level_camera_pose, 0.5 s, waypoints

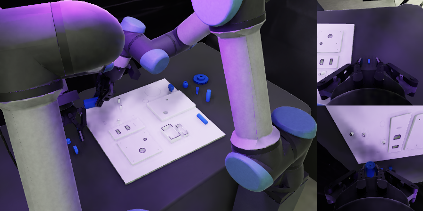R -208 741 897, -45 88 -17, 35 0 -94, 30. L -272 778 741, 25 88 -40, -85 0 -53, 43. Camera 835, 0 65 76, 100 0 0
R448685474455588483535500406030 L432695435525588460415500447043

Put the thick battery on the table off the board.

R448685474455588483535500406000 L432694448535592481454499411043
